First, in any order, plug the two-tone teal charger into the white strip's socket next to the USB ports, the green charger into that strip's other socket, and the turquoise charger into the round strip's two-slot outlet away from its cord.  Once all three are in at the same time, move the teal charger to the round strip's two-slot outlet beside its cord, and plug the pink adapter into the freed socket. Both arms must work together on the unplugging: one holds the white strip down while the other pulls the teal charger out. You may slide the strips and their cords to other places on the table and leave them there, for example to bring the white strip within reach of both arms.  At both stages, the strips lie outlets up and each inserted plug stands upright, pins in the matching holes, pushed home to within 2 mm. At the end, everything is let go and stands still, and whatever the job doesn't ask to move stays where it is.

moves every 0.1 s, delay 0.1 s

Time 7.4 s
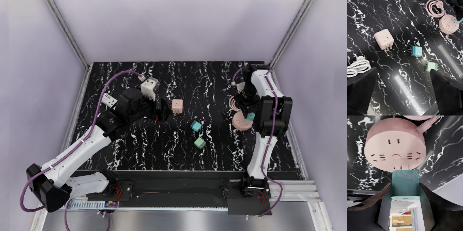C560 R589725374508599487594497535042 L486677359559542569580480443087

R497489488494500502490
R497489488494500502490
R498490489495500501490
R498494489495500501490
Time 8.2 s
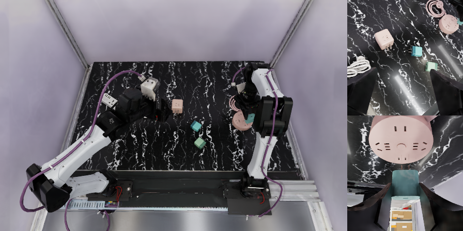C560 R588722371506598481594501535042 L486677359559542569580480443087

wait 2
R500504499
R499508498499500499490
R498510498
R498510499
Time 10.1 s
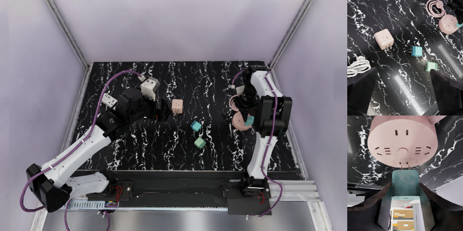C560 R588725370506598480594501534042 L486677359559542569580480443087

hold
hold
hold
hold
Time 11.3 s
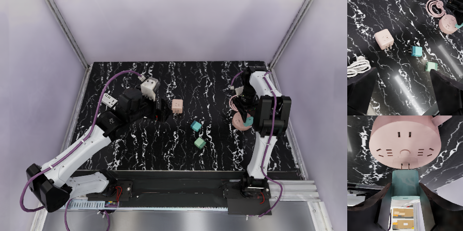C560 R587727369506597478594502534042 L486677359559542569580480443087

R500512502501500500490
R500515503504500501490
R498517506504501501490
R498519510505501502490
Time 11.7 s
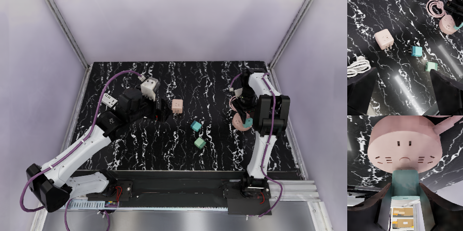C560 R587729369507597478594501535042 L486677359559542569580480443087

R496524514505501503490
R495528515505501504490
R495529516505501504490
R495526516505501504490
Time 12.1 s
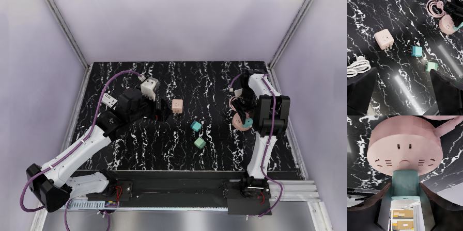C560 R587731369507598479594501535042 L486677359559542569580480443087

R495526516505501504490
R495526516505501504490
R497517510503501503490
R499508504502501501490
R500504502501501501490
R501501500500500500490
hold
R501502502
R501503502
R501503502
R501502502
R501502502
R501502502
R501502502
R501502502
R500503502
R500503502
R501502502
R500502502
R500501501
R500500500
R500500499500500500517
R500500499499500500517
R500500499500500500515
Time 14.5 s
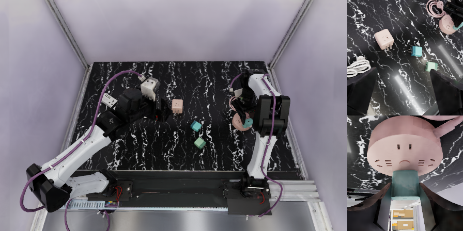C560 R587731369507598479594501535050 L486677359559542569580480443087

R500497499
R500497498
R500496498
R500496498
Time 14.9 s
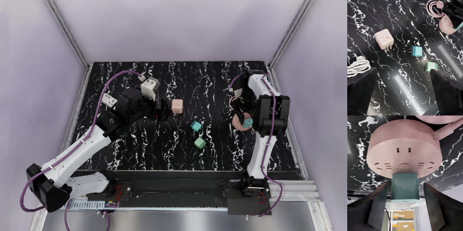C560 R587732370507598480594500535058 L486677359559542569580480443087

R500497498
R500497498
R500487498
R500477498
R500465500
R500456502
R491456502502498500500
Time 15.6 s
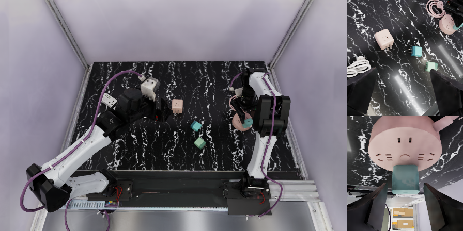C560 R587727370507597479594501535058 L486677359559542569580480443087

R481458500503497500500
R456469500507492501508
R434476501511489502508
R418485496514486504506
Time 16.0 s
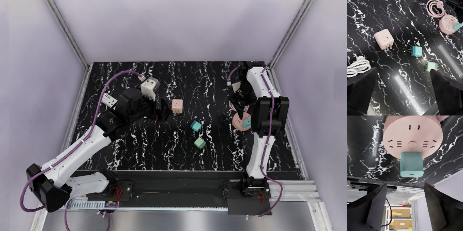C560 R580718371509598481592500540062 L486677359559542569580480443087

R411495491515486506500
R413506484514487508500
R414513482514489509500
R420518475513489510500
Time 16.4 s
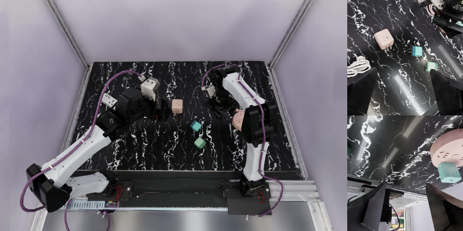C560 R554718365509599491582498558065 L486677359559542569580480443087

R424519469512490511500
R439519468509492511500
R450518471508494510500
R468515480505497508500
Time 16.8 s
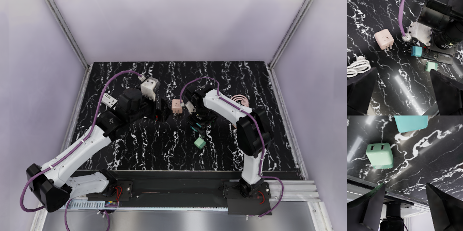C560 R533725351506600496572498570065 L486677359559542569580480443087

R480513486503499505500
R488506496503501505500
R490501501504502505500
R491498503504501505500
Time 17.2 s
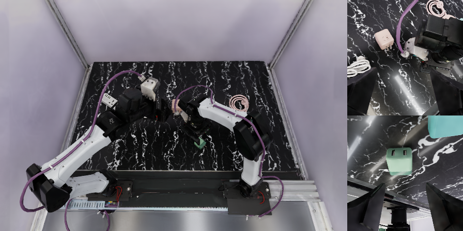C560 R529730345505600496570499572065 L486677359559542569580480443087

R492497504504501505500
R492496503503500505500
R493496503503500505500
R493496502503500504500
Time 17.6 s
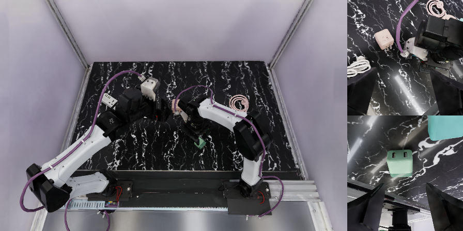C560 R528730346504600497570499571065 L486677359559542569580480443087

R495497502502500503500
R497499501
hold
hold
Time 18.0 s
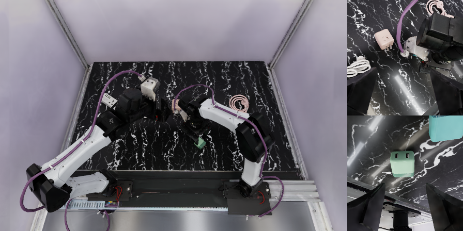C560 R527729346501600500570500571065 L486677359559542569580480443087

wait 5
R500511498
R499522497
R499531497
R497534499
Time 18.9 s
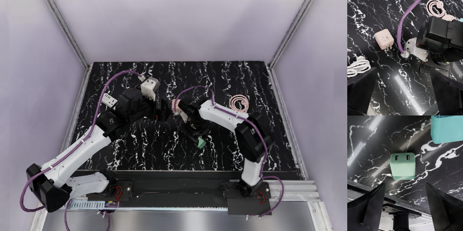C560 R528732345501600499570500571065 L486677359559542568580480443087

R495529502
R495525503
R495517503
R496511502
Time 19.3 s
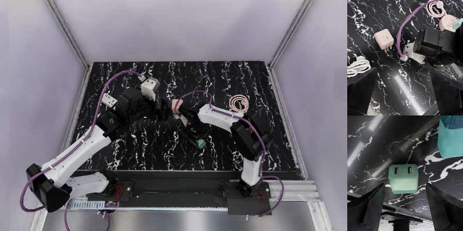C560 R528739344501600499571500571065 L486677359559542568580480443087

R497508501
R499507499
R499507498
R500506498
